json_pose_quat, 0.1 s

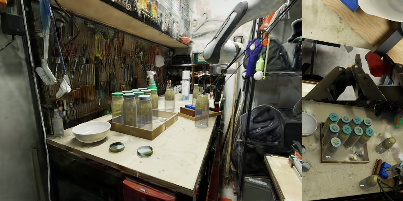R 374 -395 72, -1 0 -100, 19 -98 0, 40. Camera 311 492 262, 46 -87 -19, -88 -47 -1
{"arm": {"position": [0.374, -0.395, 0.072], "rotation": [0.001, 0.996, 0.094, -0.003], "gripper": 0.040}}

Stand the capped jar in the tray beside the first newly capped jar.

{"arm": {"position": [0.371, -0.403, 0.088], "rotation": [-0.001, 0.991, 0.134, 0.001], "gripper": 0.054}}
